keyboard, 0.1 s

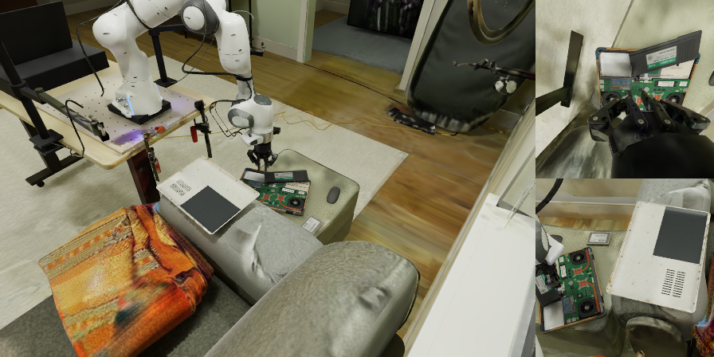R -23 948 1132, -2 100 2, 97 2 -23, 27. Camera 1056, 0 67 75, 100 0 0

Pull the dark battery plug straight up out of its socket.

> d1 f10 x1
